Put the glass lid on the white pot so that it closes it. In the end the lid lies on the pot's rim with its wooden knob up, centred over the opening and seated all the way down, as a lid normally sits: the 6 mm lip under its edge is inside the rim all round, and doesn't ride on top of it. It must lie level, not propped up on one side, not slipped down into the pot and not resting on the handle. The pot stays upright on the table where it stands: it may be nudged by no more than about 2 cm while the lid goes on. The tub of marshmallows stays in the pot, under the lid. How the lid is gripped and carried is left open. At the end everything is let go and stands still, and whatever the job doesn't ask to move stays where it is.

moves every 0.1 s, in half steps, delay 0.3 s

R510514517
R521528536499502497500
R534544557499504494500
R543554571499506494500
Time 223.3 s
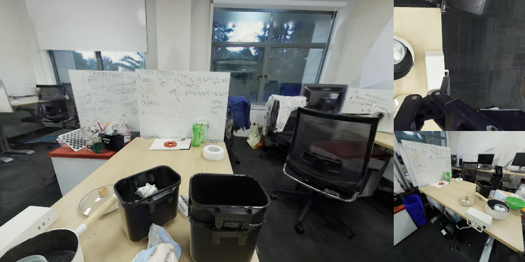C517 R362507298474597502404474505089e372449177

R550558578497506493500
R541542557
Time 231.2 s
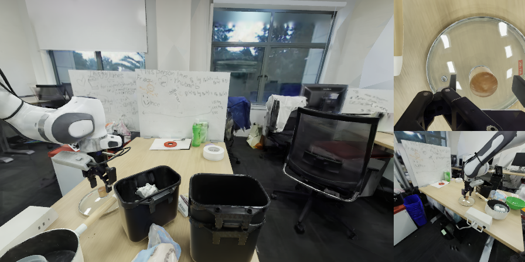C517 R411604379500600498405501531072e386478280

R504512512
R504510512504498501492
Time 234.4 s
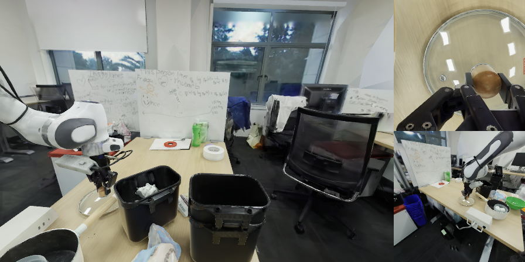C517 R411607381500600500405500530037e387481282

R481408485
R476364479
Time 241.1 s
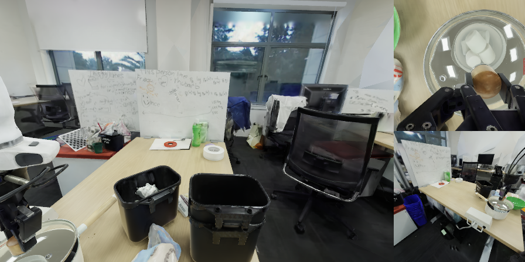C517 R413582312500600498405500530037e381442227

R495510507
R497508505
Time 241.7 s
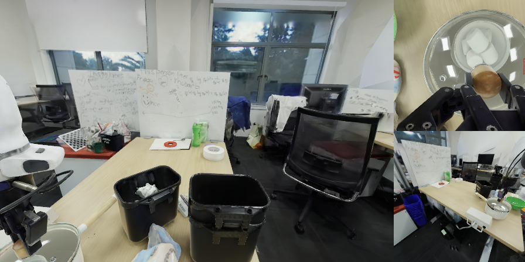C517 R414586313500600498405500530037e382443231

R495508504
R495510504
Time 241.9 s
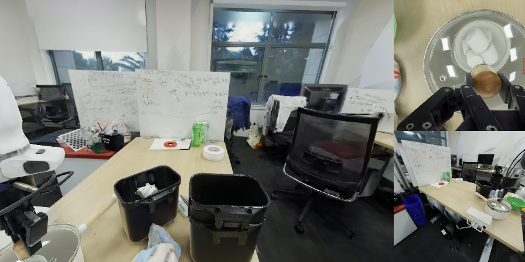C517 R414586313500600498405500530037e382443232

R495510504
R495510504
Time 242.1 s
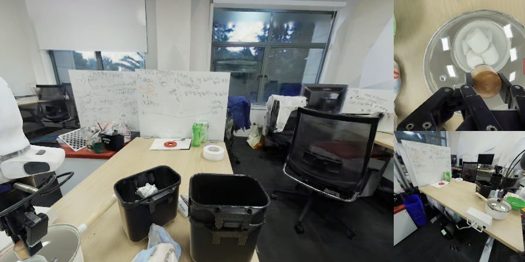C517 R414587313500600498405500530037e382443232

R495510504
R493512503
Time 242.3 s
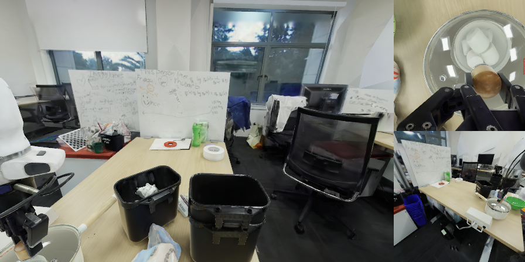C517 R414587313500600498405500530037e382443233

R493514503
R493514503
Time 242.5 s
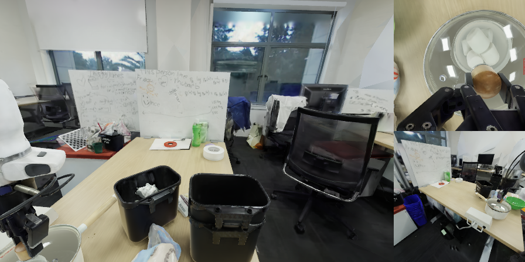C517 R414588313500600498405500530037e382444233

R494514501
R494512501
R494512501
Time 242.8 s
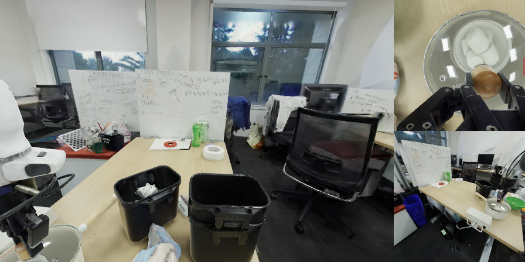C517 R414588313500600498405500530037e382444233

R496512499
R494512498
R495512497
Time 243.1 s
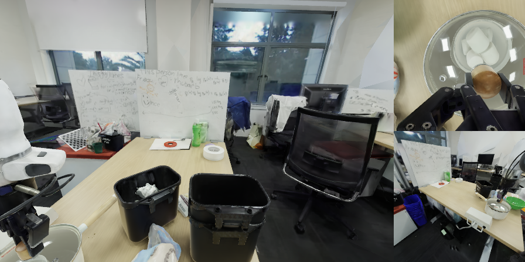C517 R414588314500600499405500530037e382444233

R496510495
R496508495
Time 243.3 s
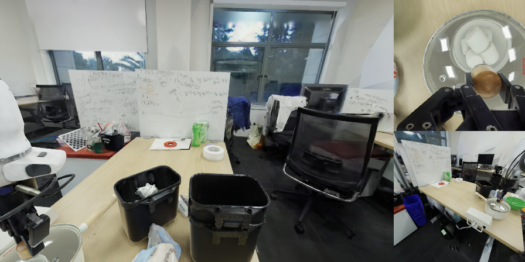C517 R414588314500600499405500530037e382444233

R499506494
R499506494
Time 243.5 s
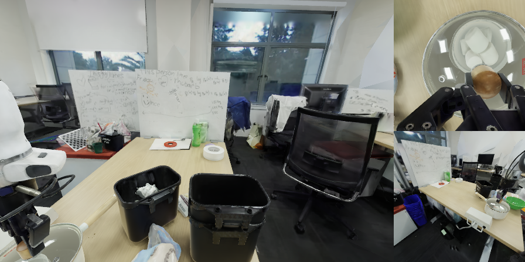C517 R413588314499600500405500530037e382444234

R497506493
R497506493
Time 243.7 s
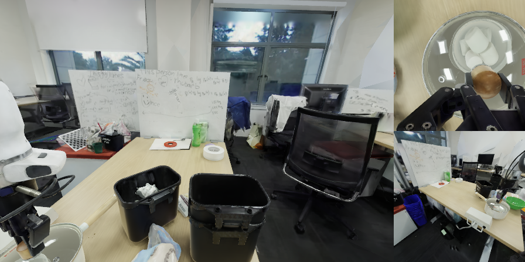C517 R413588314499600500405499530037e382444234

R497506493
R497506493
R497506493
R497506493
R497506493
R497502493
R497496493
R497496493
R495494494
R493494493
R491494492
R491496492
R491496492
R491500492
R491502492
R491506492
R491508492
R491508492
R491508492
R491508492
R491508492
R491508492
R491508492
R491508492
R491508492
R491508492
R491508492
R491508492
R491508492
R491508492
R491500492
R493492493
R493488493
R493484493
R493482493
R493482493
R493482493
R493482493
R493482493
R493482493
R496482492
R500482493
R502484494
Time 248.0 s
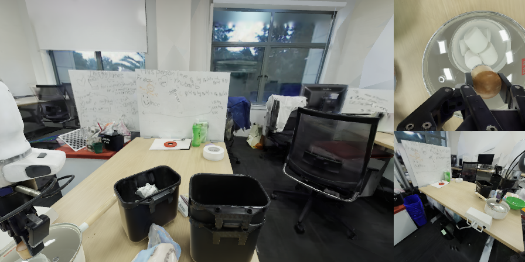C517 R413588314499600499404499530037e382444234

R503488495
R502494497
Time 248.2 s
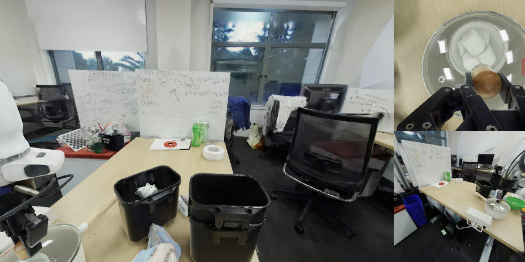C517 R412588314499600499404499529037e382444233

R504500498
R506502499
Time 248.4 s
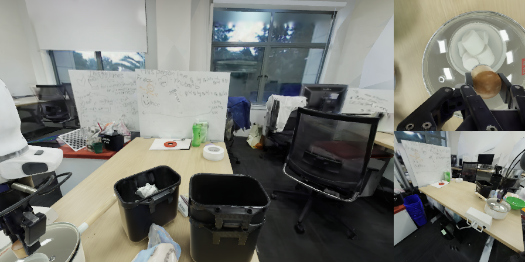C517 R412587314499600499404499529037e382443232

R506504499
R504504501
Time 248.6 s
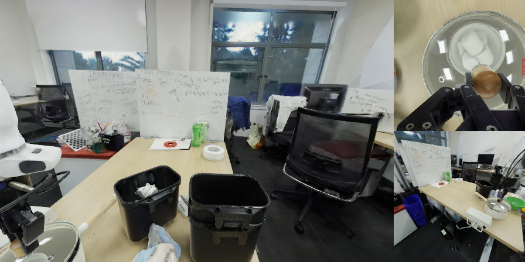C517 R412586313499600499404499529037e382443231

R503502502
R503502502
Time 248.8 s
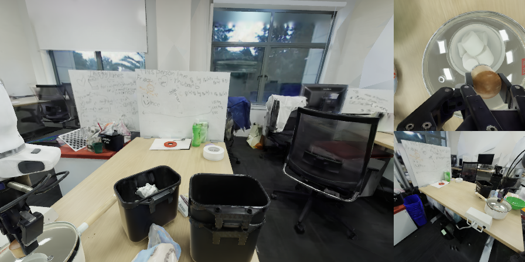C517 R412586313499600499405500530037e382443231

R501502503
R501502503
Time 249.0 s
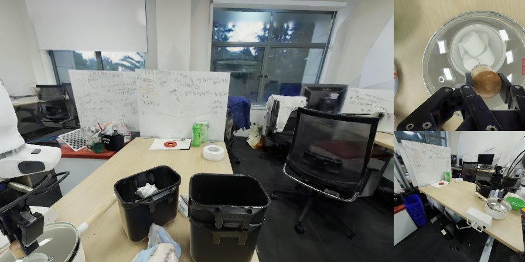C517 R412586313499600499405500530037e382443231

R501502503
R501502503
R502502504499500502490
R503502507497500505490
R504502508495500507490
R504502508494500508490
R503502509497500508490
R503504509498498506490
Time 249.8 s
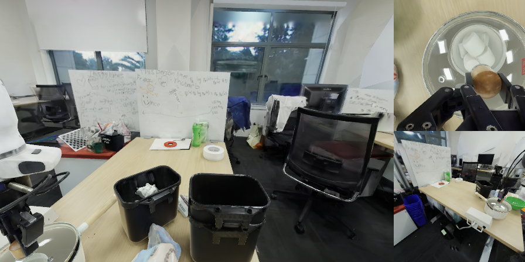C517 R412586313499600498405500530037e382443231

R502506508499498504490
R500506507
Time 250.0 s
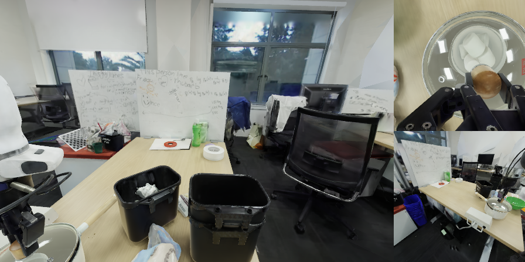C517 R412586313498600497405499531037e382443231

R501504506
R501502506
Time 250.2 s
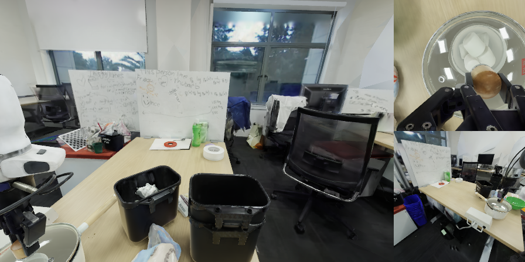C517 R413586313498600497405499532037e382443232

R501502506
R501500506
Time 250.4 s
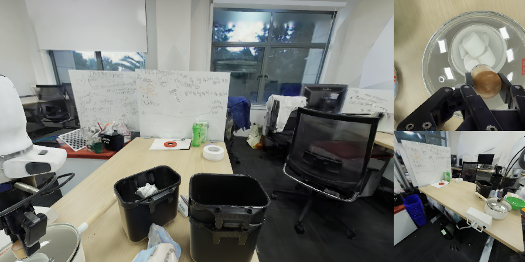C517 R413587313497600497405499532037e382443233

R499500504
hold
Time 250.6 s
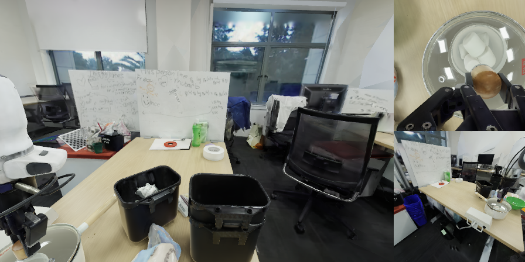C517 R413587313497600497405498531037e382444233

hold
hold
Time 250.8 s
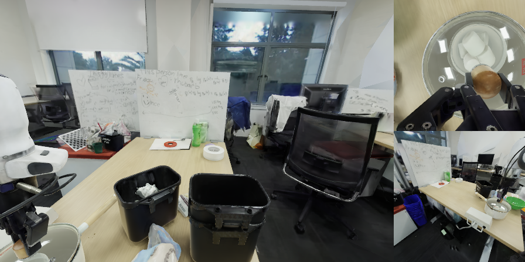C517 R413587313497600497405498531037e382444233

hold
hold
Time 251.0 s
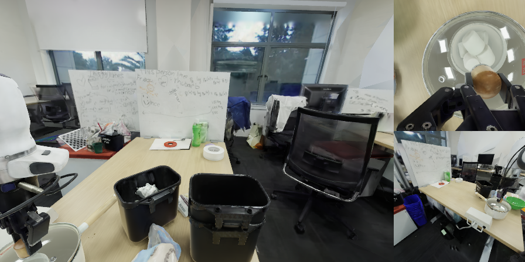C517 R413587314496600497405497531037e383444233

R500504500
R500506500
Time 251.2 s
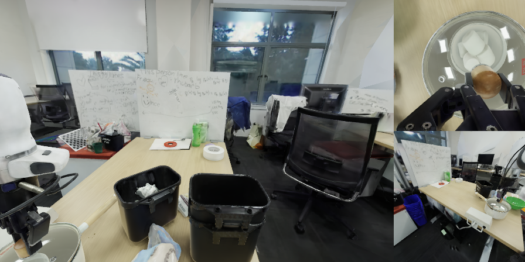C517 R413587314496600497405497531037e383444234

R500508500
R500510500
R502510501
R501510503
R502510504
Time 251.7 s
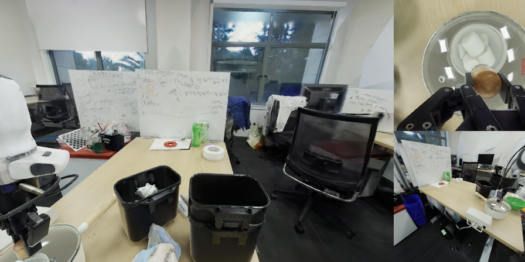C517 R413587313496600496405497531037e383444234

R502512504
R502512504
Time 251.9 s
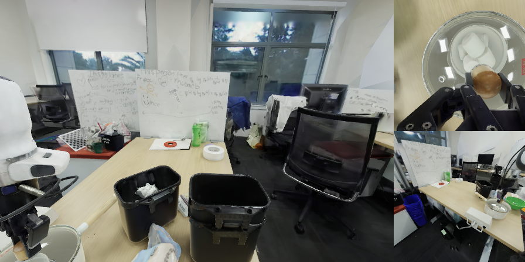C517 R412588313495600496405497531037e383444234

R502512504
R502512504
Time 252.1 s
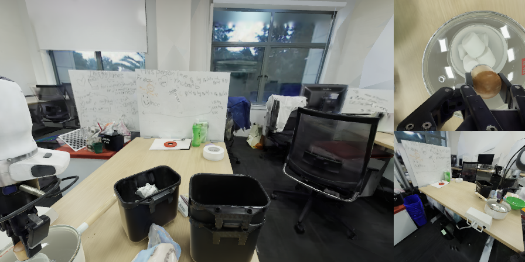C517 R412588313495600496405497531037e383444234

R501512503
R501510503
R502510501
R500508500
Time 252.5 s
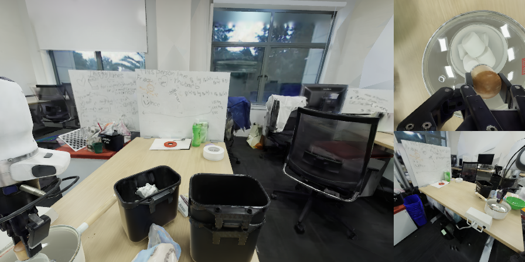C517 R413588313495600496405497531037e383444235

R498504496
R496502495
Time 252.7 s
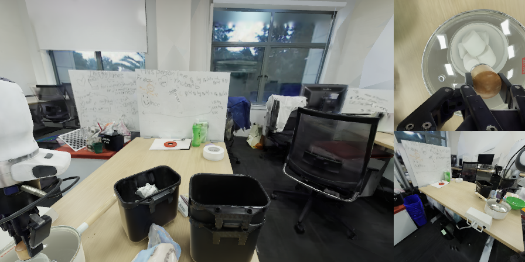C517 R413589314496600496405497531037e383444235

R496502495
R496502495
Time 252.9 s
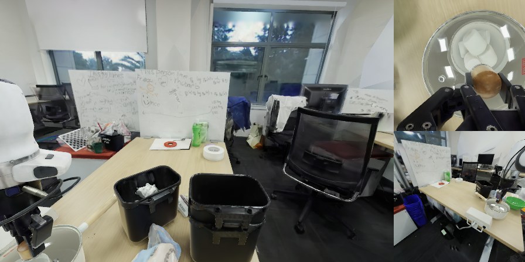C517 R413589314496600497405497531037e383444236

R496502495
R496502495
R496502495
R496502495
R496502495
R496502495500500500517
R496502495500500500517
R496500495500500500522
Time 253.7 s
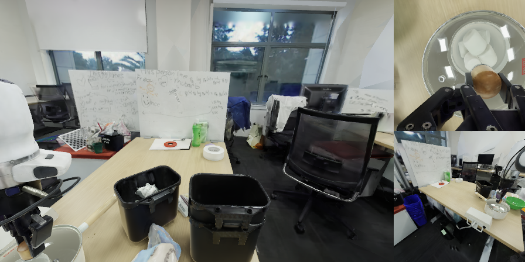C517 R413589314496600497405497531037e383444236

R498498499500500500516
R502490504502500501512
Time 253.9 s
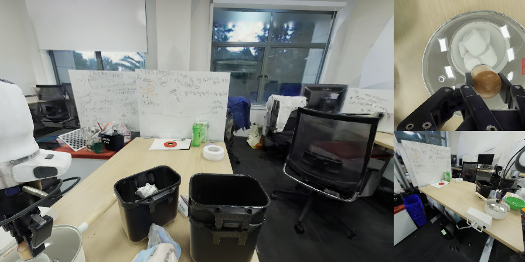C517 R413589314496600497405497531040e383444236

R503486507502500501505
R504470505502500501509
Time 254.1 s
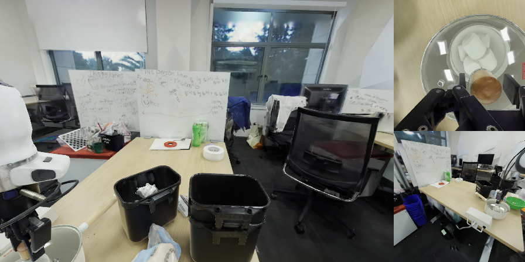C517 R412590313496600496405497530056e383445236

R504454505
R502422504502500501513
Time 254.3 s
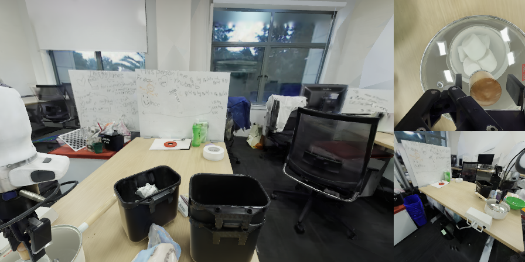C517 R412591313496600496405497530062e383445236

R501394498499500502509
R502372494497500501517
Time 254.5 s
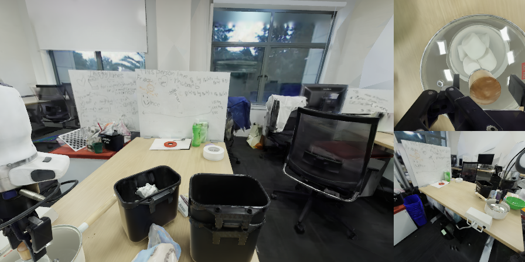C517 R412590314496600497405497530067e383444236

R504362491496500499510
R506396487497502498508
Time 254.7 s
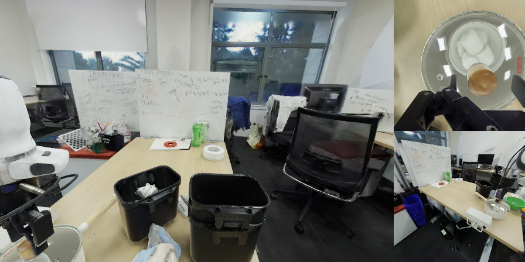C517 R412586315496600498405496530075e382443233

R507434486497504498500
R510470482495504497500
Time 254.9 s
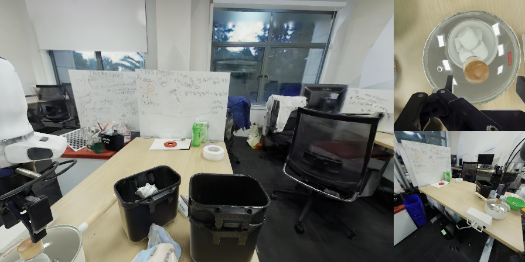C517 R412578315495600498404495529085e381442227

R511490484492504497500
R511498484492504497500
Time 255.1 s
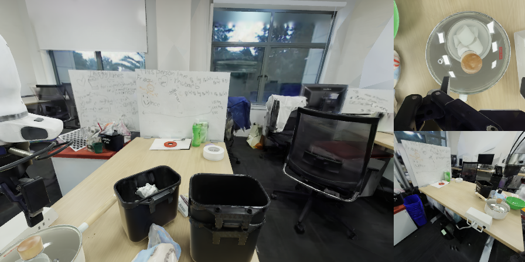C517 R411569316494600499404495528088e380441221

R510498485492504497500
R510496490495504497500
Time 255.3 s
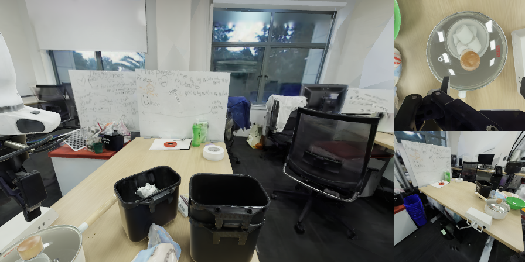C517 R411567316494600500404494528088e380441219

R506494495
R503494499
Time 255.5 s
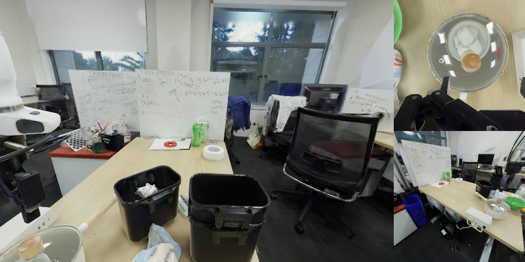C517 R412567315495600499404495529088e380441219

R499494502
R498494503
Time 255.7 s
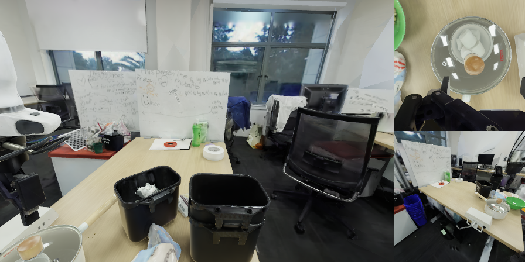C517 R413568314495600497405496530088e380441219

R499496502
hold
